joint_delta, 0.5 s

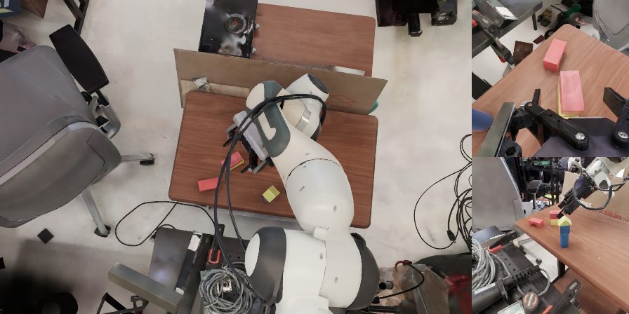R joints -10 53 14 -87 20 106 36, 551 143 57, -49 51 -70, 72 69 0, 88. Camera 314 94 1239, 20 4 -98, 18 -98 0

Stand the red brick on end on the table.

R501497499494500503501500
